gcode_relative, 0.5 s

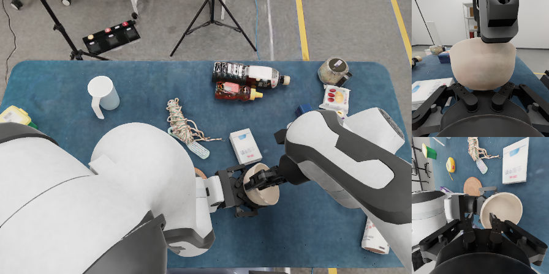R 302 -127 158, -19 56 -81, 22 -78 -59, 42. L 316 -158 60, 23 -92 -31, -97 -25 1, 85. Camera 160 0 844, 36 1 -93, 5 -100 1

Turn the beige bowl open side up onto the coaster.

T1 G91 G1 X0.3 Y-0.3 Z0.1 A0.0 B0.0 C0.0 S0.2
T2 G91 G1 X0.1 Y0.3 Z0.3 A0.0 B0.0 C0.0 S85.0
